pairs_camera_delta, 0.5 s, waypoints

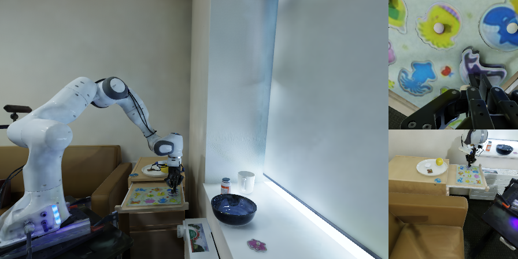R -123 367 1151, -5 99 9, 75 -2 66, 11. Camera 506, 0 -99 -13

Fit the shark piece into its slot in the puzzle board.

position x=+0 y=+3 z=+2 rotation rx=-0.5 ry=-0.4 rz=-0.1 grip=-11
